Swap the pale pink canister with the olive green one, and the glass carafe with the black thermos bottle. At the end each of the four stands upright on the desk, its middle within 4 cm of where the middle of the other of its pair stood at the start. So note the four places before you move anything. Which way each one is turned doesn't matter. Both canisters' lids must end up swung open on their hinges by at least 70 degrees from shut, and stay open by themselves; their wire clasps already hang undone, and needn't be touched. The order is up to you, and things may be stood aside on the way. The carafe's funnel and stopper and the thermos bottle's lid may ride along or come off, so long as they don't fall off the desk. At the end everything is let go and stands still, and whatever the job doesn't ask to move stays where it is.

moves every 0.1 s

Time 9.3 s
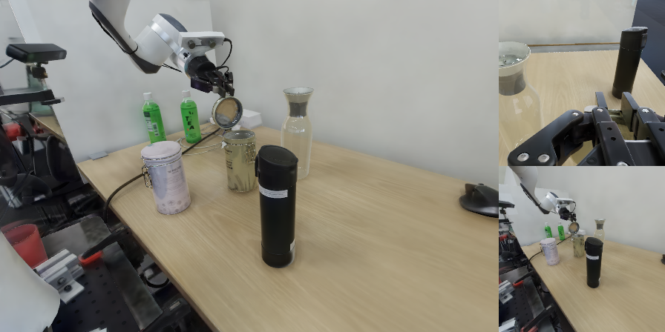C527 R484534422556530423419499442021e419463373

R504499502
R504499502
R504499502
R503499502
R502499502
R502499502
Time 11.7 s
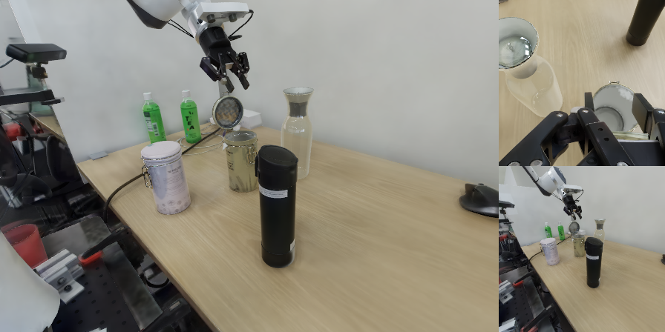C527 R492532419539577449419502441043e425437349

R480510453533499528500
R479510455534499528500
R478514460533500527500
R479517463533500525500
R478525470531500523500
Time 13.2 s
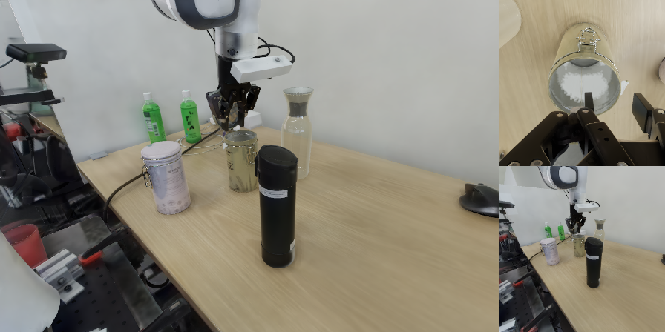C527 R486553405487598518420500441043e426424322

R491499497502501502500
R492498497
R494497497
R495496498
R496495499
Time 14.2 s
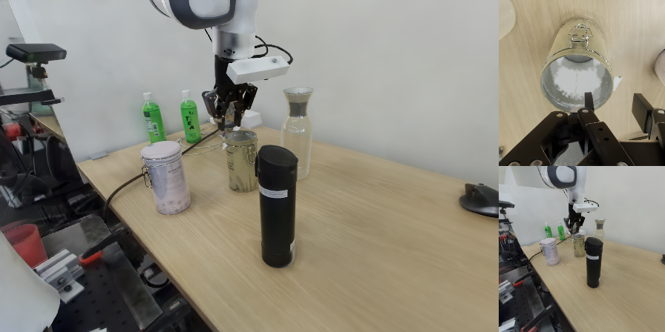C527 R484552404486597520419500441043e425423320

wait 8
R499506501500501501500
R498510501500503501500
R495522502500506500500
R493533503499508500500
R493540505499507500500
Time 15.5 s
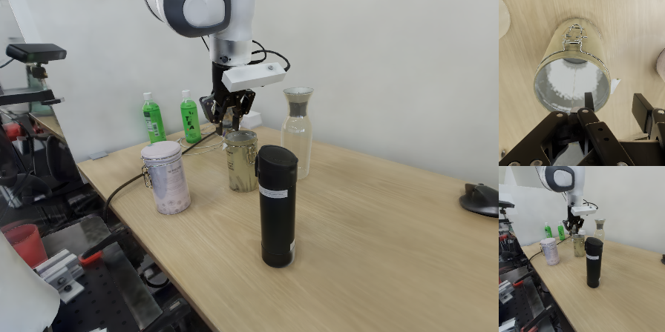C527 R482556404487597521417501445043e425424322

R494543508498505500500
R497536509499503500500
R499528509
R501518507
R502510506
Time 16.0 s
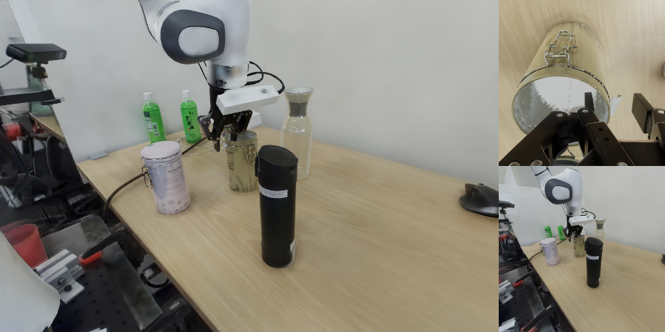C527 R480566405488597521414500448043e428426327

R503505506
R503503506
R503503506
R503503506
R502504506500499500460
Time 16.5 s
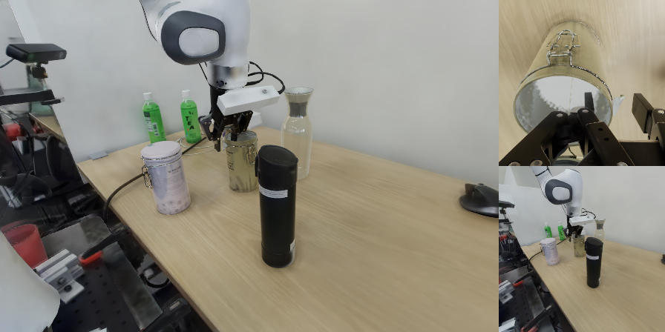C527 R480566406488597521415500448042e429426328

R502504504499499500460
R501503502499500500460
R501501500499500500475
R501499499500500500491
R500499497499500500494
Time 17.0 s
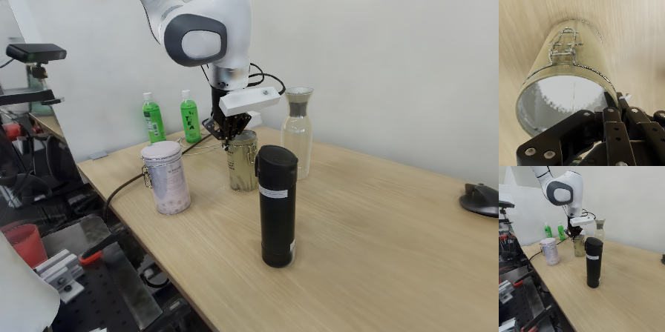C527 R480567407488597521415500447005e429427330

R500499497500500500494
R500499497500500500494
R500496497
R500493497
R499485498
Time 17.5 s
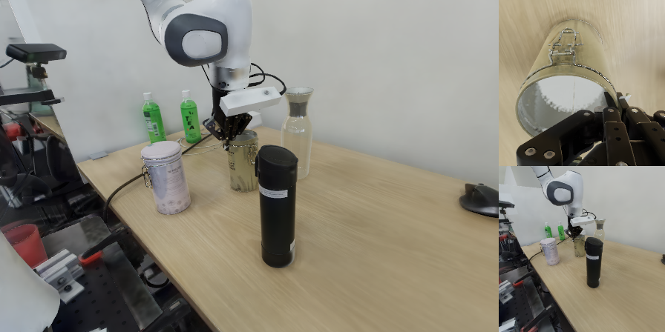C527 R481567407488597521415501448005e429427330

R498478499
R497475499
R497473499
R497476498
R496480498
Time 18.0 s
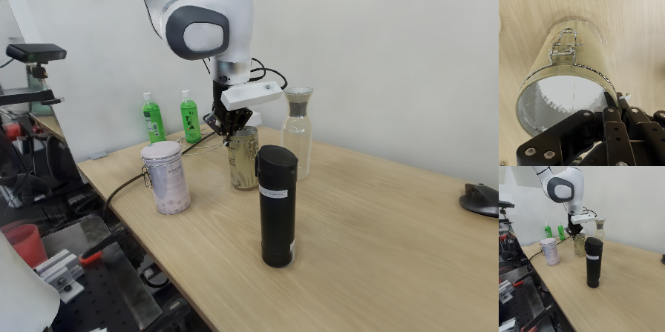C527 R481565407487597521415500447005e429426328

R496484497
R496486497
R496487497
R496487497
R496487497
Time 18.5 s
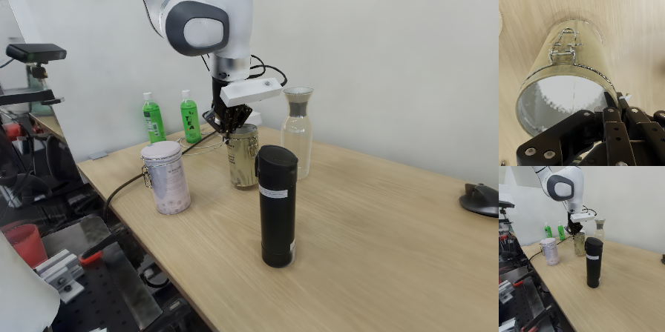C527 R481562407487597521415500447005e428426327

R497490497
R497495497
R498500496
R498503497
R500503499
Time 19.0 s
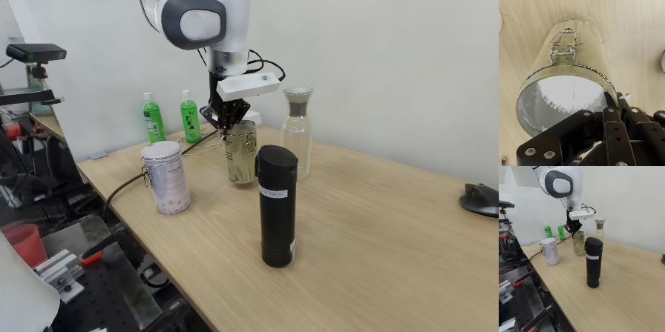C527 R480560406487597521415500447005e426425324

R501502500
R502501502
R502501502
R502501502
R502501502
R502501502
R502501502
R501501501
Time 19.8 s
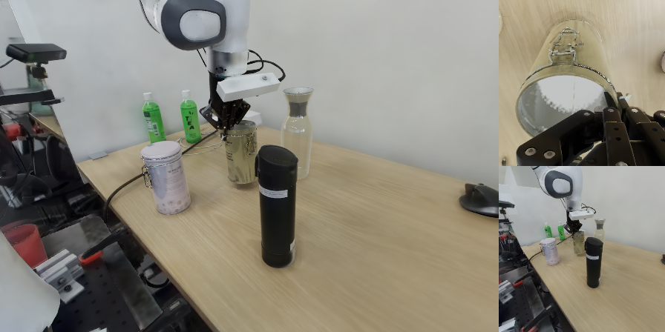C527 R480560406488597521415501448005e426425324

R501501501
hold
R497501505
R494501510
R485501522
R478501533
R468501548
R461502560
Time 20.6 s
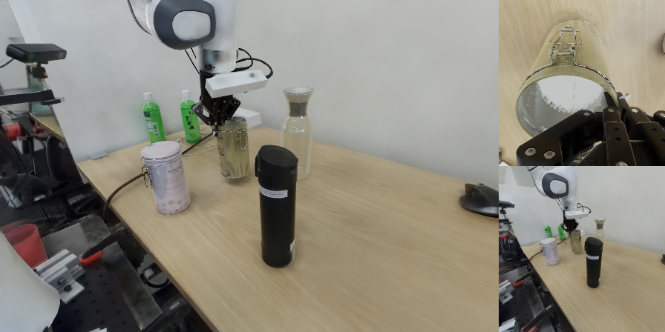C527 R472559415488597521415501448005e425425326

R457504568
R456506572
R458508572
R460508570
R467509563
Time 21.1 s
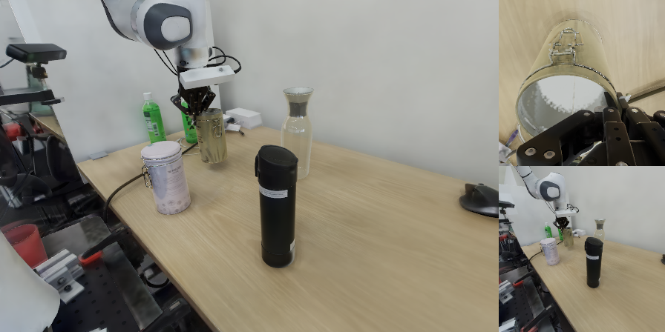C527 R454558439488597521415501447005e423429336

R472508556
R481512543
R487515533
R494520521
R499524513
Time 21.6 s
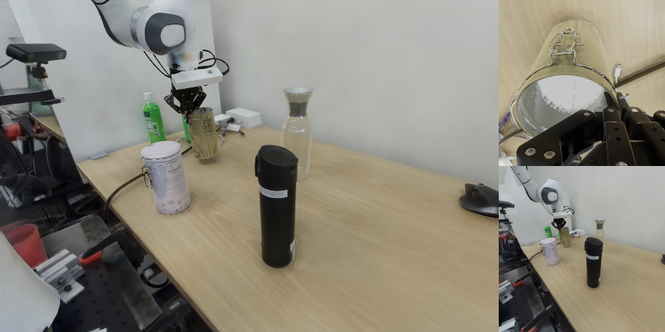C527 R446561451488597521415501447005e424433344

R502523509
R502520507
R501515507
R500511507
R500508507
